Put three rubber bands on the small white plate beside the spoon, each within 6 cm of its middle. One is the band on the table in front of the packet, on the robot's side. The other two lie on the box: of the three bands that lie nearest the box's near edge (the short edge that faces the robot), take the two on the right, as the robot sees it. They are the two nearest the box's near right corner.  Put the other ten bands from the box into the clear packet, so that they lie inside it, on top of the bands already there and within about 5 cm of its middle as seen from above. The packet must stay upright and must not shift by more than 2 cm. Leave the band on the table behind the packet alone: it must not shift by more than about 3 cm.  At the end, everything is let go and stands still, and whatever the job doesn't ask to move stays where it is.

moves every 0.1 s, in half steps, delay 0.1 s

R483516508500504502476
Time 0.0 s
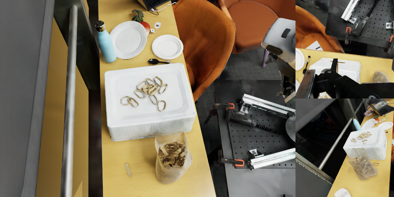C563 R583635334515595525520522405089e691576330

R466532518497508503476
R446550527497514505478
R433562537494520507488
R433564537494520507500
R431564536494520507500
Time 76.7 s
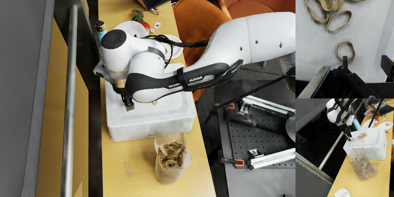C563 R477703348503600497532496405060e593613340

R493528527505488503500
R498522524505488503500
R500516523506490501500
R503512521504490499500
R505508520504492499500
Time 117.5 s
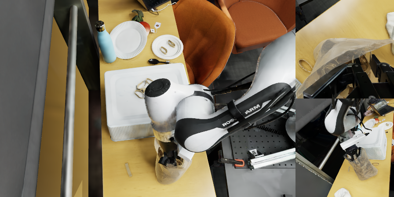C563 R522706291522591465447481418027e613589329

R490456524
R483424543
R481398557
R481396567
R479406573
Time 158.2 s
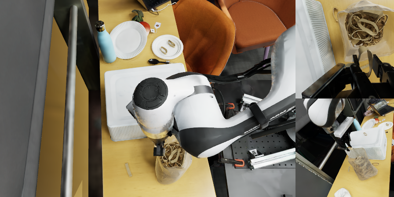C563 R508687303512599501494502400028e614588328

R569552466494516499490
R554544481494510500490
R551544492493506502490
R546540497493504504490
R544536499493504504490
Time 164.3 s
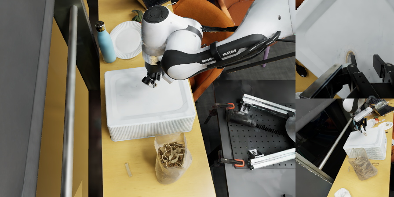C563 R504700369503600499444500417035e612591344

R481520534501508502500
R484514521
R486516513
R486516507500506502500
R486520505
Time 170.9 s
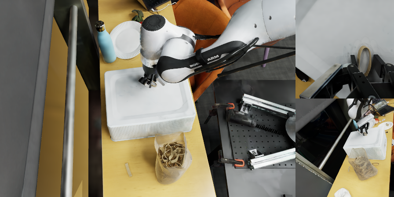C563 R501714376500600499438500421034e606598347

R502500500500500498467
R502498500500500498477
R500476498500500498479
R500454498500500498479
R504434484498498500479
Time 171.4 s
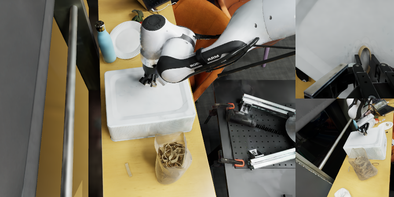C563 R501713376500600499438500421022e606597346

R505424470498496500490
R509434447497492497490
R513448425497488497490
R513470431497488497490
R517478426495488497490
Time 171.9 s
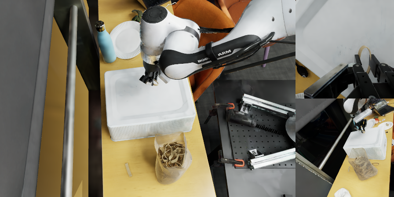C563 R502701369501600498441499419022e611592344

R521480425495488497490
R518484438494490499490
R520480431494488499490
R520476422494488499490
R517478432494488499490
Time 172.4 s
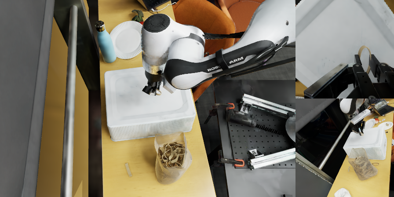C563 R505697356503600496447498415022e614589340

R519476424494488499490
R520474421492488498490
R517480432492490498490
R517478426492488498490
R517476418492488498490
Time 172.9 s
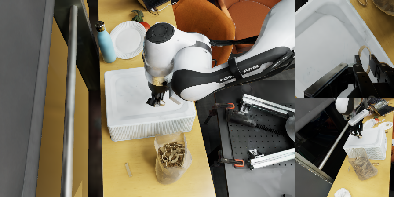C563 R508693343504600495454498411022e618586337

R514478429492490498490
R516476421492490498490
R517474418490488498490
R514478429490490499490
R515478423490490499490
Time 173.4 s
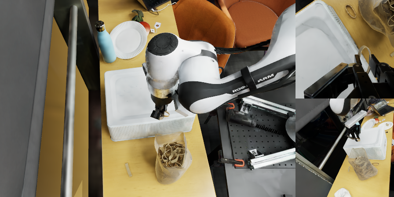C563 R510689330506600493460496408022e621584334

R517480418490488498490
R514484429492490498490
R514486421492488498490
R515488415490488498490
R514492427490490498490
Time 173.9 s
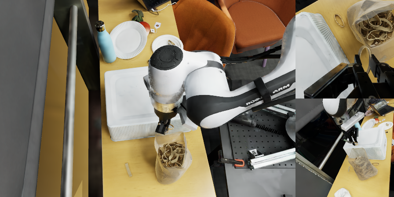C563 R513687316508599491467494406022e622583332

R516498421490490498490
R519502418490488498490
R514504436492490498490
R519520441492492498490
R521536450492496500490
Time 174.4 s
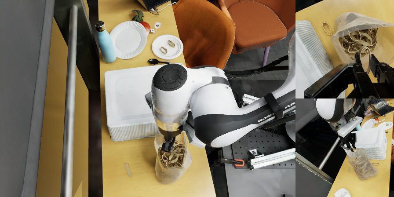C563 R517687303510599489474492404021e623583329

R514532462494498500490
R509540471493500502490
R506540477495500505490
R503542480495502505490
R503540482495502505490
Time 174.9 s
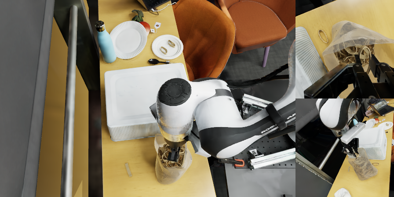C563 R522694298512599489476492403021e623583328

R496528483495502505490
R494524482493502504490
R492520483493502504490
R490520483493502504490
R490522483495502505490
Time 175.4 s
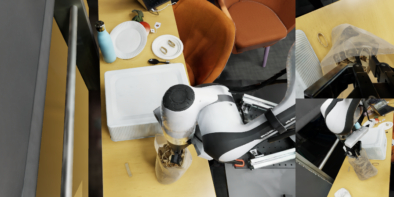C563 R524699298512599489476492403021e623583328

R490522483495502505490
R490524481495502505490
R488518482495502505490
R488514482495502503490
R486510484495502503490
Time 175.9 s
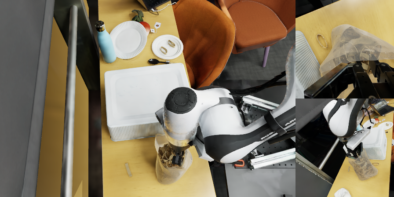C563 R525701298512599489476492403021e623583328

R484508483495502503490
R484508483495502503490
R484508483495502503490
R485508486495502503490
R488506491
R491504496
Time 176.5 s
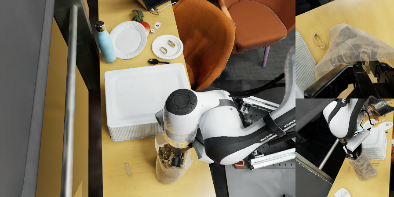C563 R524702296511599488475491404021e623583328

R492500498
R494496500
R494496500
R496496501
hold
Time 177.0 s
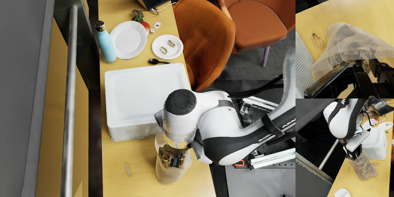C563 R523703295510599487474490404021e622583328

hold
hold
hold
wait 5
R504498501500498500514
R504498501500498500508
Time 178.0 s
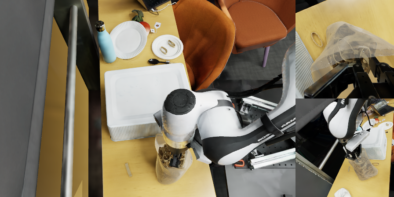C563 R523703295510599487474490404021e622584328

R495476505500498500508
R485454509
R476428513
R473410516
R491414527502490507500
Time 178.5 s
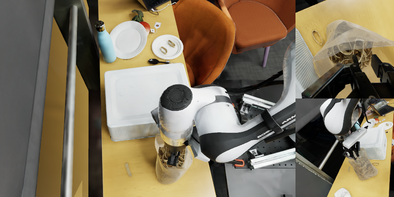C563 R521697296511598486474489404029e622583328

R508426535503484511500
R539452549508472518500
R563472559512464526500
R586488569517460531500
R596496576518458535500
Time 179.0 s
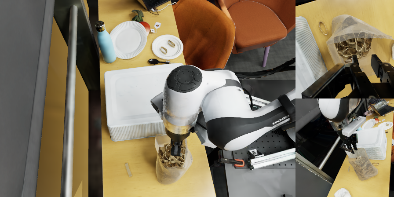C563 R521686301505599488487489401029e630579329

R580498560515468529500
R580504560515468531500
R575508560516464535500
R573524562517460537500
R573534562517460537500
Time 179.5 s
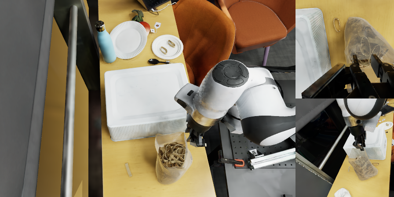C563 R533687310491599494510495401029e647573329

R566552556514472535500
R558566548511484532500
R544556536506490524500
R531564524505494520500
R516570519505496520500
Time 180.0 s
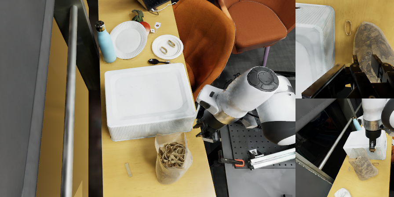C563 R542698317476597496522502403029e654572329

R507564512504496517500
R504578507502498517500
R500586500499500518500
R501576496500500516500
R502584492496500516500
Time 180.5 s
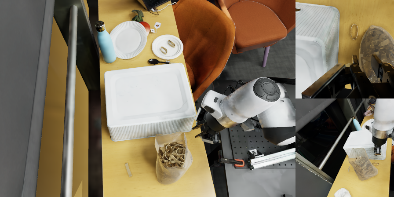C563 R543711320468595499524507403029e646574330

R501590490494500515500
R497580487494500515500e400544415
R490582481497500514500e397554393
R486580482499498512500e399558386
R483574487501498511500e406560391
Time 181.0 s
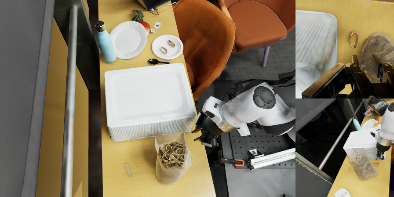C563 R544723320464593497522506403029e633578329

R479564493502496509500
R481542493500496506500
R483528494499498506500
R487518493497498505500
R490514489497498505500
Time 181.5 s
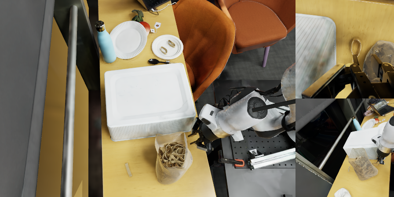C563 R542734320462592499522509403029e620586316

R493514488495498505500
R495514486495500505500
R495516486495500505500
R497512487495500505500
R498506485495500505500
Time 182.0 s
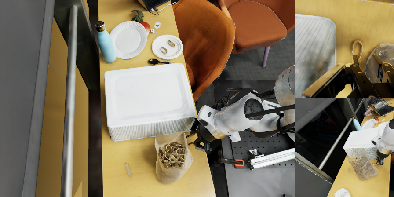C563 R541738320461592500523509403029e617589314

R498500485495500503500
R498496485495500503500e498502500
R498494483495500505500
R500496484495500503500
R502496486
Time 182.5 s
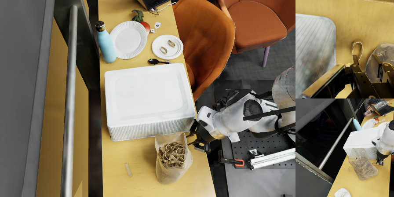C563 R540738320461592499523509403029e616590313

R504498491
R505500495
R505500497
R506500500
R506500500
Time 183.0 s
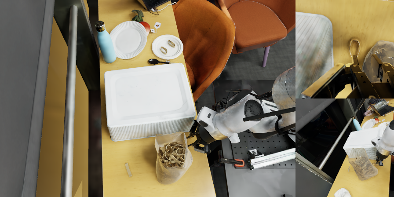C563 R540738319460592498523507403029e616590313

R504500501
hold
hold
hold
hold
R491516502502498499482
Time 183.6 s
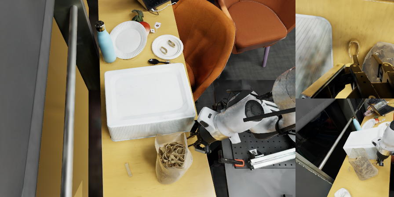C563 R541738318460592498522507403029e615591312

R481532501505496497482
R481532501505494497484
R473538501505494495494
R470540503505494495500
R468540504507494496500
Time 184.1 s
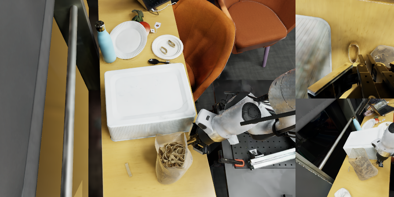C563 R540742318461592498524508403011e613593311

R474534506507494496500
R478532505505496495500e474522506
R483530504503496495500e475520508
R484528506503498497500
R483526508505498497500
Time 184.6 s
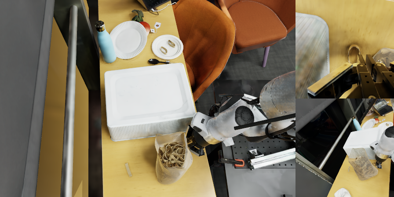C563 R537746318462593499526509404011e609597310

R486524505
R487524501
R488520499
R488514499e488510507
R488510499e489506510
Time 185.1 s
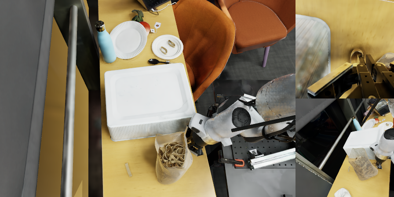C563 R537749319463593500526510404011e607599309

R488508499
R491506504
R490504506
R492504506
R493504504
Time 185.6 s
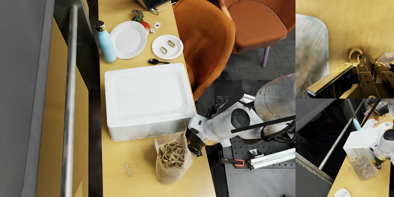C563 R536750318463593500526510404011e606600310

R498504501
hold
hold
hold
hold
